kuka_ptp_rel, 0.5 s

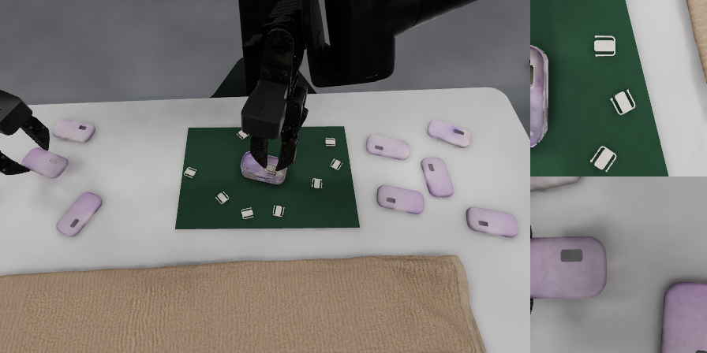R joints -106 -70 135 -99 -36 40 40, 380 -462 36, 0 1 -100, 90 -43 0, 46. L joints -68 26 -87 -94 132 35 71, 419 -2 49, 23 -8 -97, -30 -95 0, 19. Camera 715 -23 559, -47 1 -88, 4 100 -1

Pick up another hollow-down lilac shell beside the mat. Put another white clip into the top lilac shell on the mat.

R: GRIP(39.3)
L: PTP_REL {A1 -0.20, A2 -0.03, A3 -1.23, A4 0.56, A5 -0.65, A6 -0.53, A7 -1.43}
L: GRIP(14.5)
